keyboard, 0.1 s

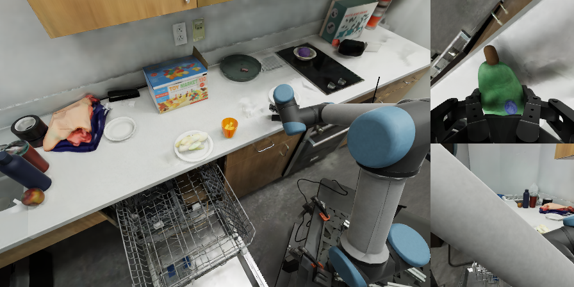R 349 768 779, 32 81 49, -94 21 27, 49. Camera 810, 0 80 60, 100 0 0

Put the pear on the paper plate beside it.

> d2 r16 w8 e1 x40
